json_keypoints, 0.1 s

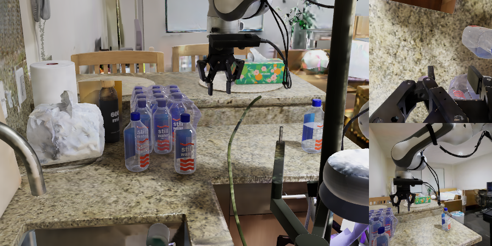R 453 220 241, 2 0 -100, 21 98 0, 51. Camera -588 851 547, 85 -42 -32, -44 -90 0
{"arm": {"points": [450.4, 220.5, 361.3, 445.5, 185.2, 241.4, 460.2, 254.8, 241.3]}}

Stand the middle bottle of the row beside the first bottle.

{"arm": {"points": [458.4, 269.7, 360.5, 448.9, 234.9, 240.7, 466.0, 303.9, 240.3]}}
